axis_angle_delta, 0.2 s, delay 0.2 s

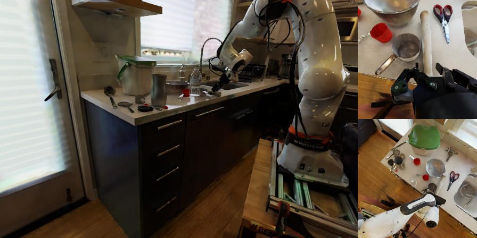R 518 -450 18, 59 -4 -81, -8 -100 0, 59. Camera 139 747 270, 44 -83 -35, -87 -49 6

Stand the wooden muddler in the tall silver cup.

position: 0.1 0.1 0.1; rotation: -0.71 0.24 0.66 0.2; gripper: 5.5
